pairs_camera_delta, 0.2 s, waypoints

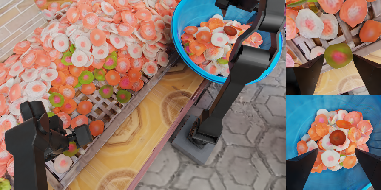R 346 -284 658, 10 19 98, 89 42 -17, 80. L -251 180 607, -1 39 92, 92 -36 16, 60. Camera 696, 0 -40 -92

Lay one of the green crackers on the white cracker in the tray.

R: position x=-42 y=+19 z=-28 rotation rx=+1.9 ry=-0.7 rz=-3.1 grip=+1 | L: position x=-26 y=+32 z=-6 rotation rx=+0.4 ry=+0.4 rz=+0.2 grip=-4
